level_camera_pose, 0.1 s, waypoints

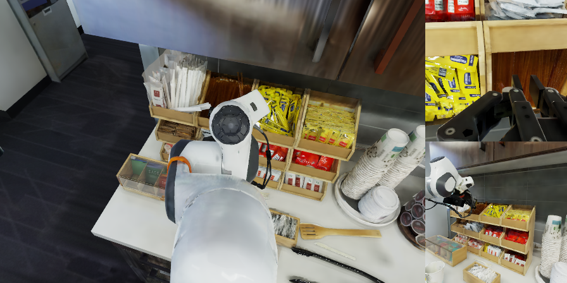R 66 582 585, 9 67 74, -97 -11 22, 18. Camera 947, 1 77 64, 100 -1 0
R517645396509567574403489522018

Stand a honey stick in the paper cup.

R518646398510568572403490523018
